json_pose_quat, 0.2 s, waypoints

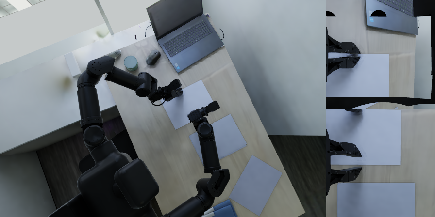R 471 51 40, 9 -1 -100, -11 -99 0, 33. L 489 246 23, 56 -7 -82, -12 -99 0, 9. Camera 254 87 1375, 6 9 -99, 83 -56 0
{"right": {"position": [0.471, 0.051, 0.040], "rotation": [0.003, 0.997, -0.057, 0.044], "gripper": 0.033}, "left": {"position": [0.489, 0.246, 0.023], "rotation": [0.018, 0.953, -0.057, 0.297], "gripper": 0.009}}

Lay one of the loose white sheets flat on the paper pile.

{"right": {"position": [0.476, 0.049, 0.037], "rotation": [0.005, 0.997, -0.057, 0.045], "gripper": 0.032}, "left": {"rotation": [0.018, 0.953, -0.057, 0.298], "gripper": 0.000}}
